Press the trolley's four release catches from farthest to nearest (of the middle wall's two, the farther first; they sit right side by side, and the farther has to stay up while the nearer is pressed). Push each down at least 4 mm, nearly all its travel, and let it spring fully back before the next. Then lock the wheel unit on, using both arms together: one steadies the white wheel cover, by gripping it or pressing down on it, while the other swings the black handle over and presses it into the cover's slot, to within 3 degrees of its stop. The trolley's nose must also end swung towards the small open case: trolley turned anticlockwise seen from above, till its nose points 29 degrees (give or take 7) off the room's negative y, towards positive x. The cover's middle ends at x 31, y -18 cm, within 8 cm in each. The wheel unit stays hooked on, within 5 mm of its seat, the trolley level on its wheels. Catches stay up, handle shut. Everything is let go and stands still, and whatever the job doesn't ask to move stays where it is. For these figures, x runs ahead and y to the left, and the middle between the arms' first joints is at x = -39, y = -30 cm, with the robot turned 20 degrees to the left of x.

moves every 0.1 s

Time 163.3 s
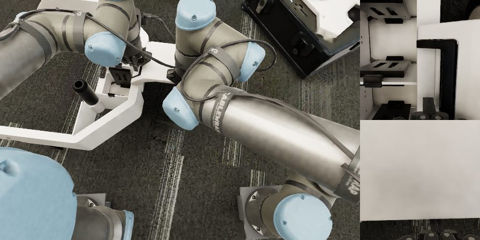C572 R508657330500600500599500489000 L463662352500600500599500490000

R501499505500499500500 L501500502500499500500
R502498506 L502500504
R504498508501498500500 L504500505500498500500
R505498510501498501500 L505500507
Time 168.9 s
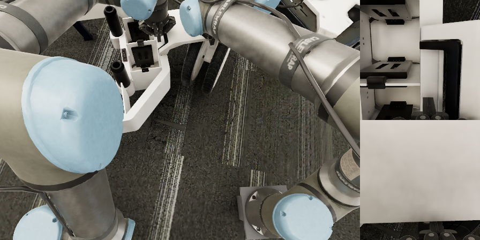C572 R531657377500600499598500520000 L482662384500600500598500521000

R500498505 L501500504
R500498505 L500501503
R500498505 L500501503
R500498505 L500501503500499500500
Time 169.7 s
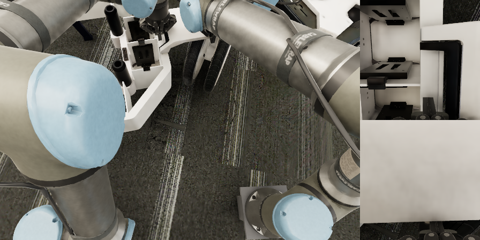C572 R531657379501600499598500522000 L482662385500600500598500522000

R500498504 L500501503
R500499505501499501500 L500501502
R500499503 L500501502
R500499504 L500501502
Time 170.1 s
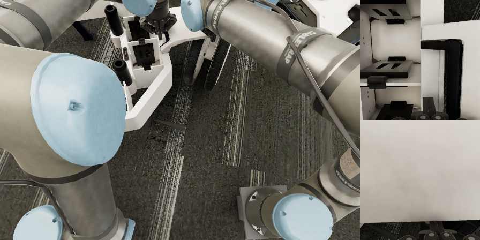C572 R532657381500600500597500523000 L483662386500600500597500523000

R500499503 L500501503
R500498503 L500500503
R500498504 L500501503500499500500
R499498503
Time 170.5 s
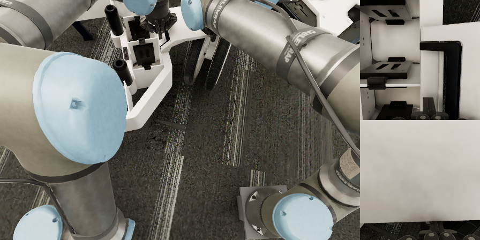C572 R532657381500600500597500523000 L483662387500600500597500523000

R499498503
R499498501
R499498501
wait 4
R500496496 L495496499
R502494492 L491493498
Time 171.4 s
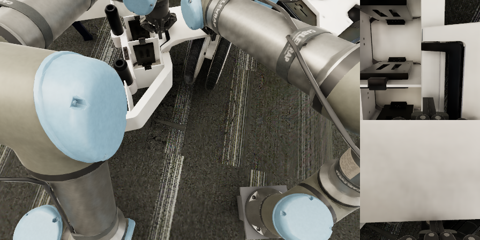C572 R532656381500600500597500523000 L482662387500600500597500524000

R502490489 L489489497
R503489489 L492487497
R502487492 L494485498
R502487494 L496484498
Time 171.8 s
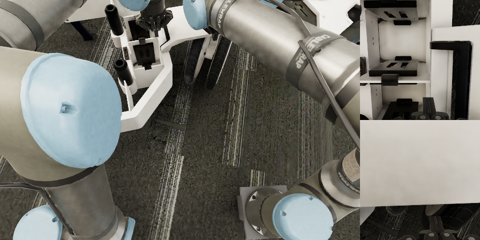C572 R532652378500600500597500523000 L479658386500600499597500524000

R501486495499499499540 L496483499
R501484496500499499540 L497483499
R501484496500499500540 L496483499501500500540
R502485496500500500540 L497483499501500500540
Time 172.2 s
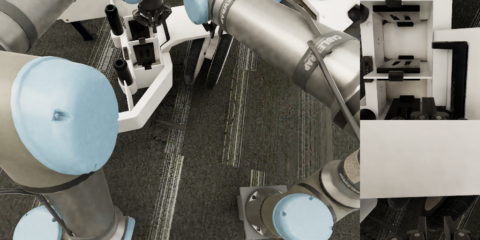C572 R533647377500600500597500524031 L478653386500600500597500524009

R501485496499500500540 L496484499500500500540
R502485496500500500540 L497484499500500500540
R501484496500500500539 L496483499500500500540
R501485496500500500527 L497483499500500500540
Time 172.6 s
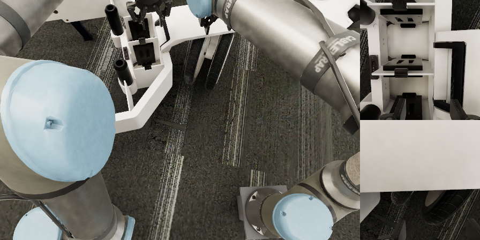C572 R533641376500600500597500524078 L477647385500600500597500524062

R501485496499500500515 L497484499500500500532
R501485496 L497484499500500500519
R501484496 L497483499501500500506
R502485496 L496483499
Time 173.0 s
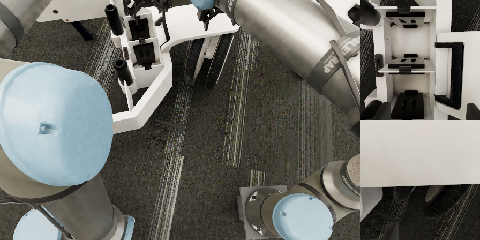C572 R533636375500600500597500524087 L476642385500600500597500524088

R501490497 L498489499
R501496498 L498494499
L500498500
L500498500
hold
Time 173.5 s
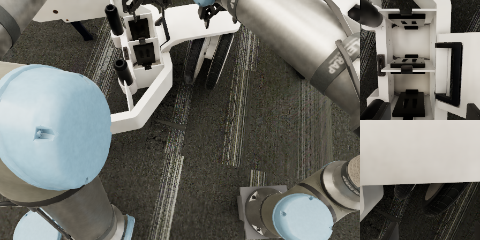C572 R533634375500600500597500524087 L476640385500600500597500524088

hold
hold
hold
hold
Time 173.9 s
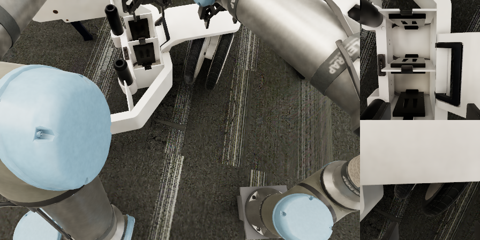C572 R533634375500600500597500524087 L475640385500600500597500524088

hold
hold
hold
hold
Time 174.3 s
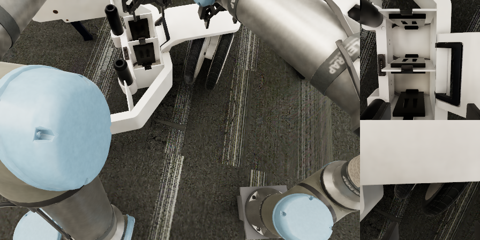C572 R533634375500600500597500524087 L475640385500600500597500524088

hold
hold
hold
hold
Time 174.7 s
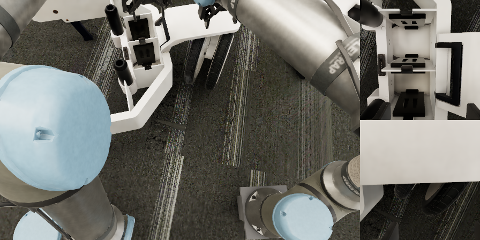C572 R533634375500600500597500524087 L475640385500600500597500524088

done
